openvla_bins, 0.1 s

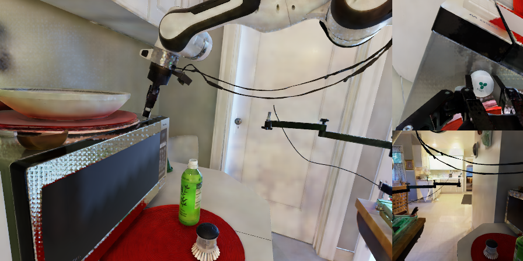R -176 -65 734, -37 89 27, 17 36 -92, 29. Camera 428, 7 -97 -21

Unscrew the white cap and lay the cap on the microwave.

128 128 128 128 128 127 138
